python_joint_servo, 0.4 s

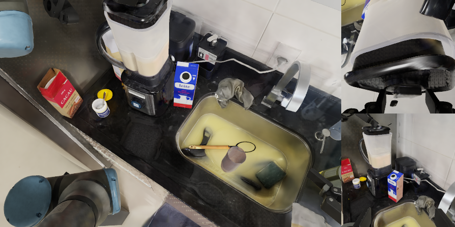R joints -82 -65 -135 -17 138 -29, 379 -180 563, 44 82 -38, 88 -47 0, 87. L joints -48 -62 -114 -63 44 229, 495 316 623, 74 -27 -62, 35 94 0, 60. Camera 146 -5 939, 37 24 -89, 55 -84 0
right.servo_j([-1.422, -1.133, -2.349, -0.295, 2.412, -0.501])
right.gripper.move(0.087)
left.servo_j([-0.831, -1.088, -1.996, -1.092, 0.765, 4.002])
left.gripper.move(0.060)

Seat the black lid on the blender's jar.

right.gripper.move(0.088)
left.servo_j([-0.831, -1.088, -2.008, -1.080, 0.764, 4.003])
left.gripper.move(0.021)
